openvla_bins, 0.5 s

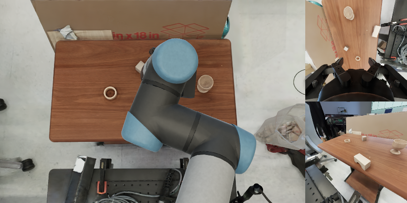R -10 -51 798, -17 7 98, -9 99 -8, 85. Camera 972, -1 -23 -97

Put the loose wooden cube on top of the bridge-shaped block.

118 96 195 122 113 199 255
